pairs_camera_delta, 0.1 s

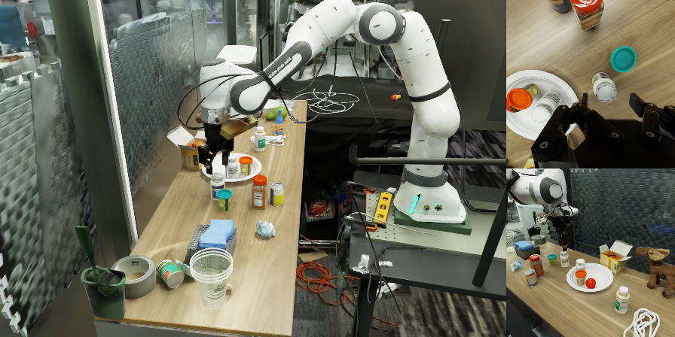R -114 0 1381, -1 88 47, -60 37 -71, 67. Camera 769, 0 -88 -48

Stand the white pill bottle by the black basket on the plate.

position x=+0 y=+1 z=+1 rotation rx=+0.3 ry=+0.3 rz=+0.0 grip=-1
